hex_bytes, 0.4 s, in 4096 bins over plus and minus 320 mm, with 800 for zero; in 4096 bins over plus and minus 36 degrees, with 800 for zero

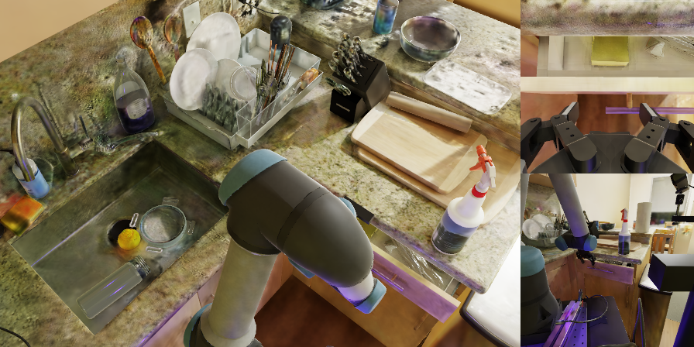R 243 1146 650, 22 94 26, 75 0 -66, 81. Camera 1247, 0 78 62, 100 0 0

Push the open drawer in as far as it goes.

7EC8007828008008000D6
